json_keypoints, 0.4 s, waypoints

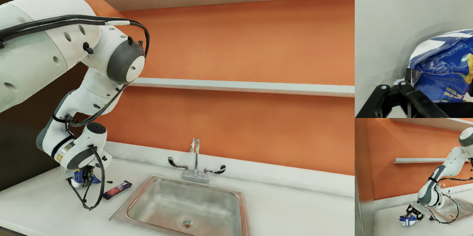R 538 269 29, 29 49 -82, 42 70 57, 69. Camera -76 -352 454, 95 28 -15, 29 -96 5
{"arm": {"points": [503.0, 210.5, 127.8, 518.7, 238.3, 3.9, 556.3, 300.6, 54.4]}}

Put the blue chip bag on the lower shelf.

{"arm": {"points": [504.7, 212.7, 162.7, 520.2, 241.2, 39.0, 557.7, 303.5, 89.8]}}
